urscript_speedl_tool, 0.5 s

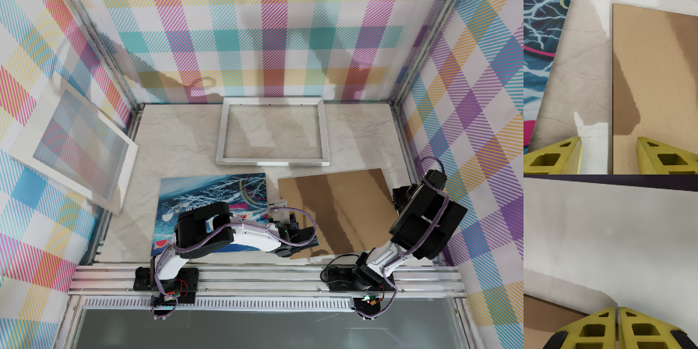R 458 948 430, 5 91 40, 10 40 -91, 0. L 46 944 377, 1 62 79, 98 -16 12, 35. Camera 960, -2 86 50, 100 3 0

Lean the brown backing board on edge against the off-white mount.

speedl(in_tool([-0.029, 0.007, 0.001, -0.02, -0.04, 0.02]), a=5) # right
rq_move(255) # right
speedl(in_tool([0.001, 0.007, -0.001, 0.00, 0.00, 0.00]), a=5) # left
rq_move(156) # left
